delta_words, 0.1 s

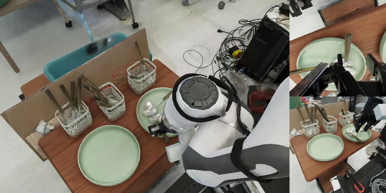R 70 703 335, -9 97 23, -94 0 -35, 46. Camera 822, 0 84 55, 100 0 0

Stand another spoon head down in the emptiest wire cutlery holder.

R right 2 down 24 near 1 tipright 1 close 7
